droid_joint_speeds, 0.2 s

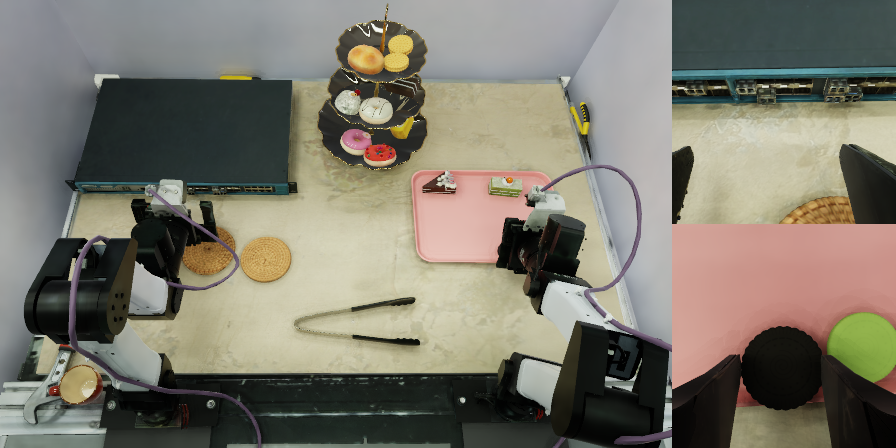R joints -14 68 19 9 -8 -7, 285 -361 30, 76 -7 -65, -8 -100 0, 48. L joints -1 97 14 70 0 2, 369 299 53, 97 -2 -23, -2 -100 -3, 88. Camera -147 16 954, 47 -2 -88, -2 -100 1

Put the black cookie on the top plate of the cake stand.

[-0.01, -0.22, 0.17, -0.43, 0.00, -0.01, 0.55, 0.00, 0.00, 0.00, 0.00, 0.00, 0.00, 0.00]
